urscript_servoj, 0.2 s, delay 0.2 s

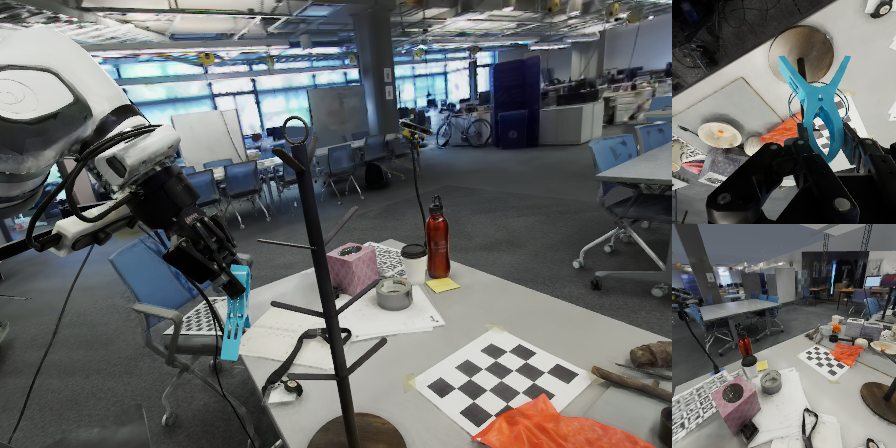R joints 20 -48 -9 -162 -35 129 66, 377 2 351, 37 -26 -89, 56 83 -1, 33. Camera 275 -431 544, 50 81 -30, 82 -56 -14
servoj([0.3411, -0.8434, -0.1598, -2.8353, -0.6170, 2.2431, 1.1501])
rq_move(158)

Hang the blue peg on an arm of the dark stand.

servoj([0.3479, -0.8232, -0.1931, -2.8490, -0.6176, 2.2917, 1.1323])
rq_move(254)
